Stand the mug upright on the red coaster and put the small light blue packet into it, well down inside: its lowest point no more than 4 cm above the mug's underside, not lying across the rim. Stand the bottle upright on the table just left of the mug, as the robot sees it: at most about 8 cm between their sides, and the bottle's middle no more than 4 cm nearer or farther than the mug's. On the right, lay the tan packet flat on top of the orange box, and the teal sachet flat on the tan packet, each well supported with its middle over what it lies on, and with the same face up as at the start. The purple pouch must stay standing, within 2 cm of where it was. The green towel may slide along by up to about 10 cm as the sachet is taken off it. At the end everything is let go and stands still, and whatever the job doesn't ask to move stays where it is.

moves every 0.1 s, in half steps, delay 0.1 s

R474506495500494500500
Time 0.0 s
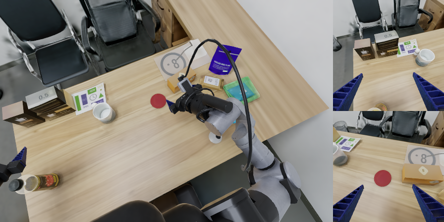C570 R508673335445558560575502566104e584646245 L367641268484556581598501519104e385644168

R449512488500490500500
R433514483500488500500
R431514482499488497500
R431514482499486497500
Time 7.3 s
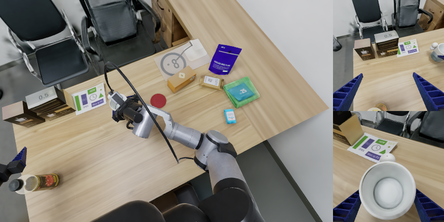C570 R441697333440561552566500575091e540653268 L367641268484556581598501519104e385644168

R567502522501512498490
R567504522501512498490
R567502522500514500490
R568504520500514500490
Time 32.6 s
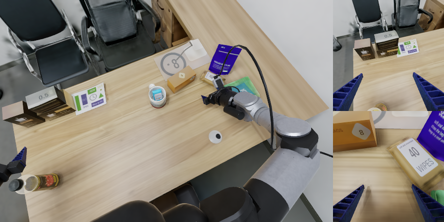C570 R561718359467570563589500546101e587616269 L367641268484556581598501519104e385644168

R508472506
R500442500
R510432492
R526440481
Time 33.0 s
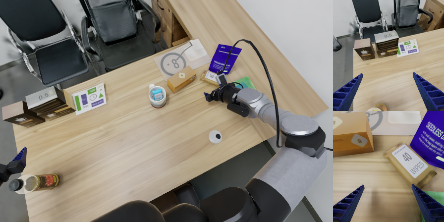C570 R563709359468570564589499546101e589610268 L367641268484556581598501519104e385644168

R530464483
R518484490
R510496492
R511494494
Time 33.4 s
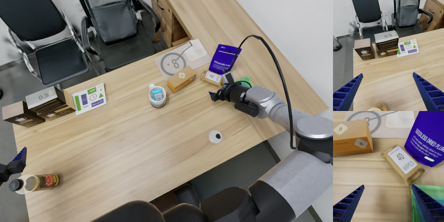C570 R569704357468570563589499546101e592605266 L367641268484556581598501519104e385644168

R511494496
R509494495
R511494496
R511496496
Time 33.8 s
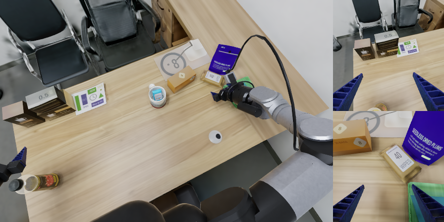C570 R570703356468570563589499546101e593604265 L367641268484556581598501519104e385644168

R505498498
hold
hold
hold
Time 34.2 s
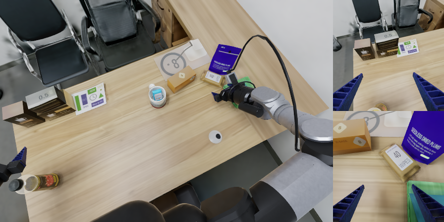C570 R571703356468570563589499546101e592604266 L367641268484556581598501519104e385644168

R508506521490510498500
R509508524490512498500
R511508543488514492500
R517524549482522492500
R517522565481524489500
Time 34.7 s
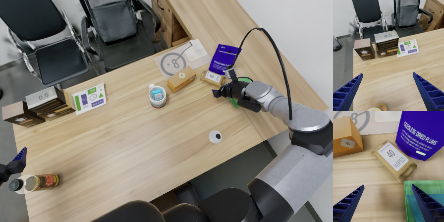C570 R573707362477578558594502534101e585605273 L367641268484556581598501519104e385644168

R515528553487518490500
R511536543494510493500
R506542525497504497500
R503538517
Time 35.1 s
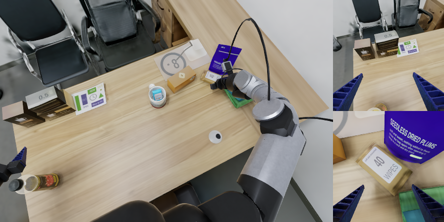C570 R574714370485583554597500526101e572614282 L367641268484556581598501519104e385644168

R506530511
R505524509
R493510501
R480502491
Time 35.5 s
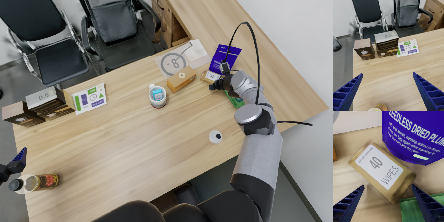C570 R574719372486583555597500525101e567621282 L367641268484556581598501519104e385644168

R466500482
R459506479
R462504483
R464502482
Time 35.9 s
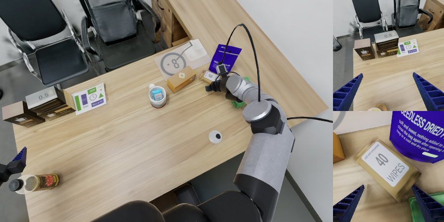C570 R567719369486582555597500524101e570614283 L367641268484556581598501519104e385644168

R464500482
R466502482
R468502483
R474502486
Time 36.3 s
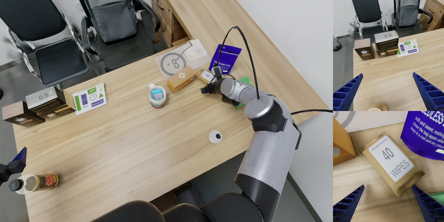C570 R562719366486583555597500525101e570610284 L367641268484556581598501519104e385644168

R481500489
R488500492
R489500495
R489500495
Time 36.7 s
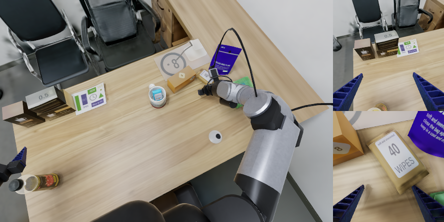C570 R559719364486583555597500525101e569607285 L367641268484556581598501519104e385644168

R487500494
R485500493
R487500494
R489500495
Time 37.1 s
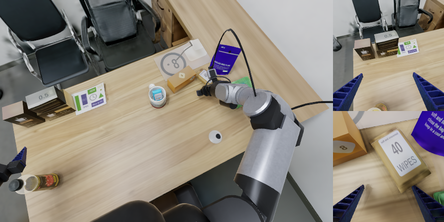C570 R557719363486583554597500525101e569606285 L367641268484556581598501519104e385644168

R495500498
hold
hold
hold
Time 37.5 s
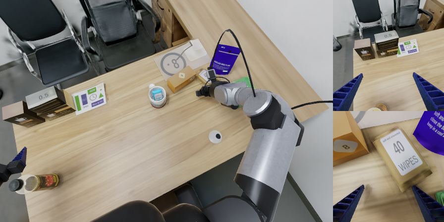C570 R556719363486583554597500525101e569606286 L367641268484556581598501519104e385644168

hold
hold
hold
R518476504508496501500
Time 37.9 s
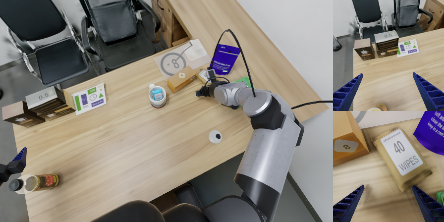C570 R556719363486583554597500525101e571606284 L367641268484556581598501519104e385644168

R535452509515492505500
R536466527515492505500
R517490525509496504500
R522496539510498507500
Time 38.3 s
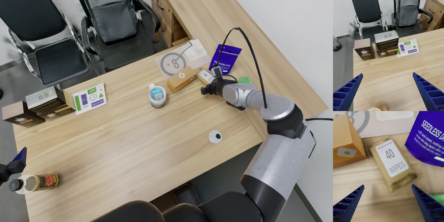C570 R561713367481577561595499531101e577610280 L367641268484556581598501519104e385644168

R521514545509496504500
R520532548508500506500
R513534530505504504500
R509524515502506501500
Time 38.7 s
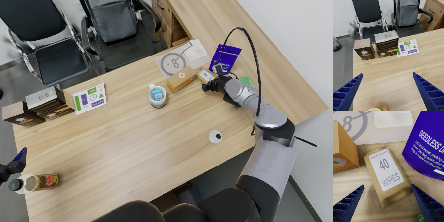C570 R563718375477573564594500534101e575622277 L367641268484556581598501519104e385644168

R496512494
R483504479
R489504482
R485508480
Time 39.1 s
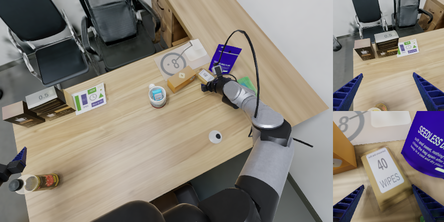C570 R562718374478573565594499533101e575623277 L367641268484556581598501519104e385644168

R484504482
R483504479
R491504487
R492504490
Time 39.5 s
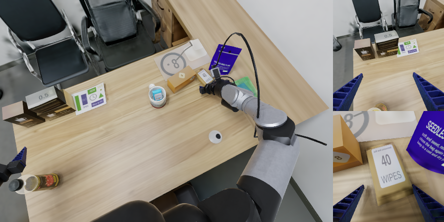C570 R559719371478573565594499533101e577620277 L367641268484556581598501519104e385644168

R492502490
R490502489
R491502487
R492502488
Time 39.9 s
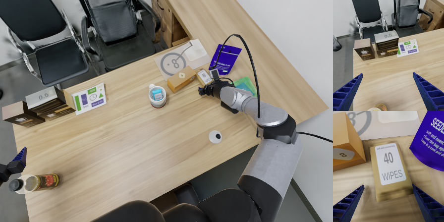C570 R558719369478573565594499533101e577618278 L367641268484556581598501519104e385644168

R493502490
R495502496
hold
hold
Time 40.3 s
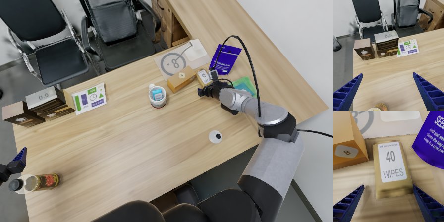C570 R557719368478573565594499533101e577617278 L367641268484556581598501519104e385644168

hold
R501502518
R501502536
R502500540
R501498538
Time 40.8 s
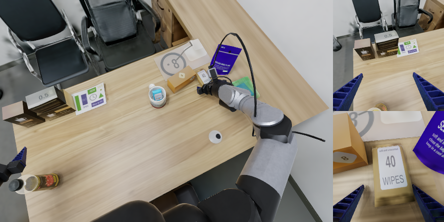C570 R556719373477573564594499534101e574621279 L367641268484556581598501519104e385644168

R499500526
R497496521
R502498510500502500460
R500498504499502502460
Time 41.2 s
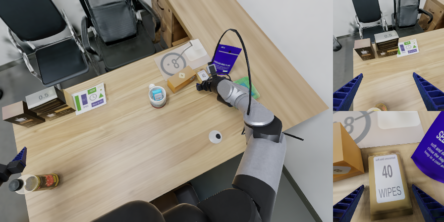C570 R556719377478573564594499533088e569625280 L367641268484556581598501519104e385644168

R502500501500502500467
R500500500500500500483
R500500500500500500487
R502500501500500500488
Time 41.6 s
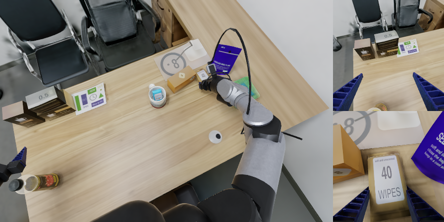C570 R556719377478573564594500533068e569625280 L367641268484556581598501519104e385644168

R502500501500500500488
R498474505
R495450511
R491434520
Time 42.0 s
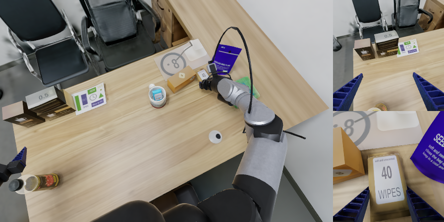C570 R556714378478573565595500532068e570621281 L367641268484556581598501519104e385644168

R485440518
R491464511
R496488505
hold
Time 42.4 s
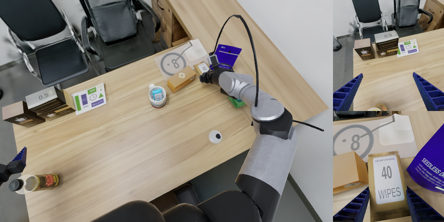C570 R555707381478573565595500532068e572614282 L367641268484556581598501519104e385644168

hold
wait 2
R499474493511508500490
R501470487512510503490
R500456471518510504490
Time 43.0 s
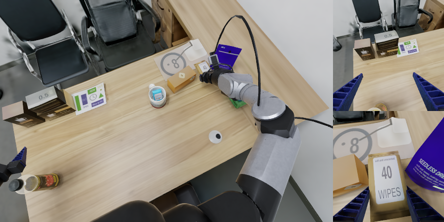C570 R555703380480569569596500528068e573609283 L367641268484556581598501519104e385644168

R491450467520522505490
R491436467521534503490e515430491
R487442466514548502490e504444495
R474456460508556501490e486458507
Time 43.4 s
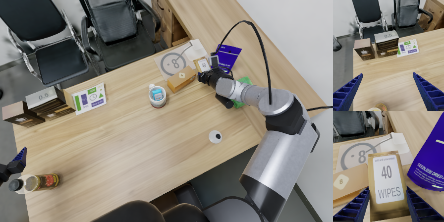C570 R551693379485559580599502516068e572598284 L367641268484556581598501519104e385644168

R455474460496558498490e462476520
R437490465489550500490
R422496482488542503490
R425496497489536504490
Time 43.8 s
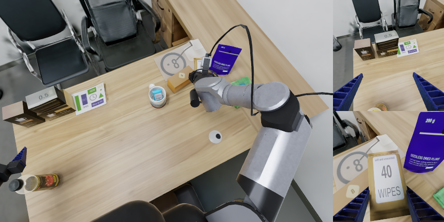C570 R541691372514563577598503480068e564596288 L367641268484556581598501519104e385644168

R436494506492536503490e433538522
R435496508492536503490e431550517
R438508501490538507490
R441508504491538505490
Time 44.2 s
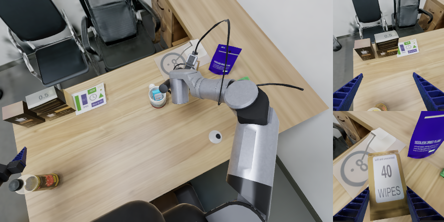C570 R528692372532569565589502455068e546603292 L367641268484556581598501519104e385644168

R454518504492536503490
R465530504492534503490
R487532501495524502490
R499524502499514502490
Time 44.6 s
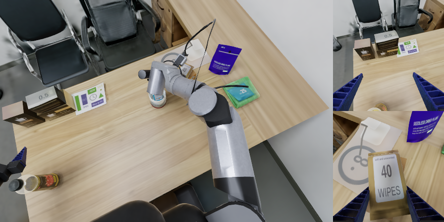C570 R519698371543573553577500437068e528612292 L367641268484556581598501519104e385644168

R507510503500506500529
R500504500500500500529
R501498503501500498520
hold
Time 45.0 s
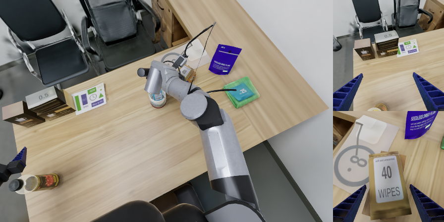C570 R520699372544573552576500435095e524615290 L367641268484556581598501519104e385644168

hold
hold
hold
R492480490
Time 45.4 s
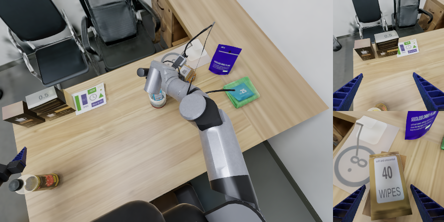C570 R520699372544573552576500435095e524614291 L367641268484556581598501519104e385644168

R483458479
R475446478500498500508
R473448477499498502508
R483470488499498502505
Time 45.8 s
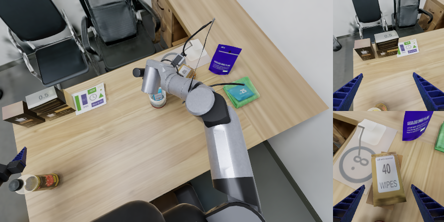C570 R517690367545573551575500434102e528608292 L367641268484556581598501519104e385644168

R491490496e508502501
Re504510500
R499504497
hold
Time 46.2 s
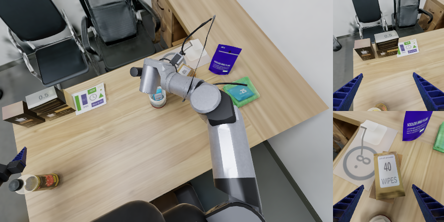C570 R516689367544573552576500435103e530606293 L367641268484556581598501519104e385644168

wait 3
R527494495500504500500
R554488487500508500500
R569486483501512498500
R566490481500510500500
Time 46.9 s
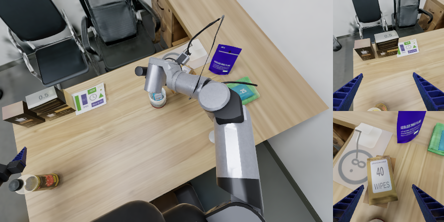C570 R524687365547573549572500431103e537604293 L367641268484556581598501519104e385644168

R568494480500510500500
R572496482500510500500
R568500480498510499500
R570502481498510499500
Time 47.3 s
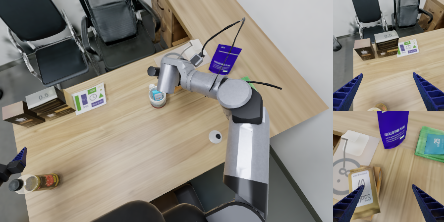C570 R539685362550573546567501426103e548601293 L367641268484556581598501519104e385644168

R568508480500510500500
R570510481500512500500
R570514481498512499500e545508488
R570516481500510500500e546510486
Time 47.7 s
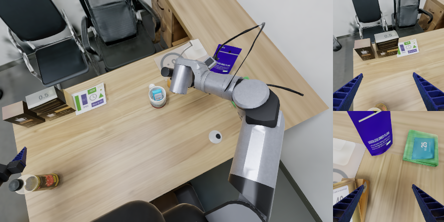C570 R553687358554573541561500421103e557600291 L367641268484556581598501519104e385644168

R568518480500510500500
R566518481499510502500
R567518482499512502500
R571518479498512499500
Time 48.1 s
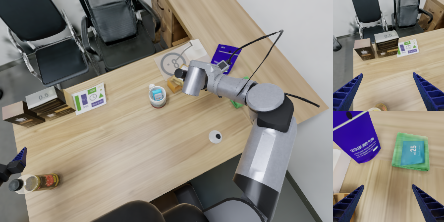C570 R567690355556574537555501416103e564601288 L367641268484556581598501519104e385644168

R568518480498512499500
R570516481500512500500
R544510489500508500500
R538510489500506500500
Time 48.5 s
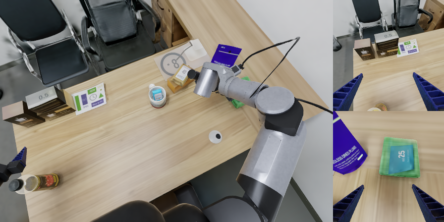C570 R579693351559574533549500413103e569601285 L367641268484556581598501519104e385644168

R538512489500506500500
R546510486500508500500
R525506494
R524504496
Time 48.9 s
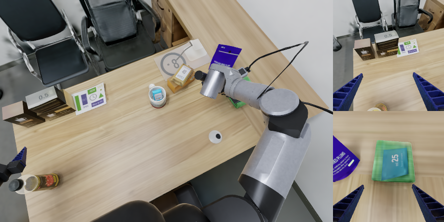C570 R585695350560574531546500411103e572601284 L367641268484556581598501519104e385644168

R522506495500504500500
R526506492
R518504495
R515504496500504500500
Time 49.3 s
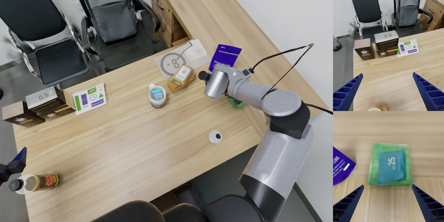C570 R589696349560574530544500410103e573601283 L367641268484556581598501519104e385644168

R512504497
R512504497
R515502496
R513502495499502497500
